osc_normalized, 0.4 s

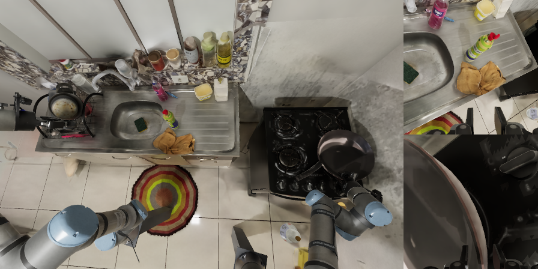R 561 -714 73, 52 -3 -85, -84 18 -52, 29. L 462 556 439, 34 -47 -81, -20 -88 43, 25. Camera 349 -131 1118, 26 16 -95, 24 -97 -10

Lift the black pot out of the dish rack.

[-0.159, 0.011, 0.265, 0.001, 0.007, 0.001, 0.09, 0.000, 0.000, 0.000, 0.000, 0.000, 0.000, 0.42]
